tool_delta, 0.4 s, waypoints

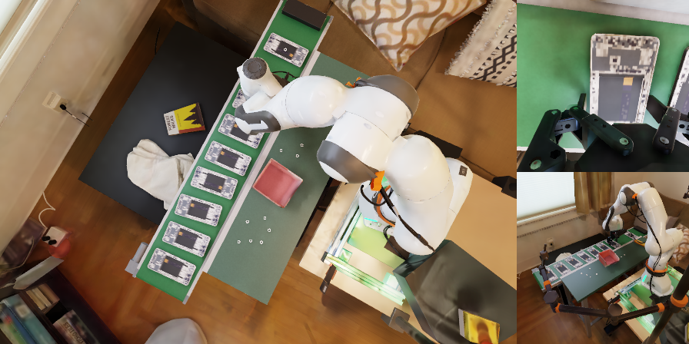R -10 1154 374, 1 100 0, -41 1 -91, 89. Camera 1407, 0 100 10, 100 0 0

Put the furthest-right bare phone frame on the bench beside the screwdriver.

R499501500499500500496
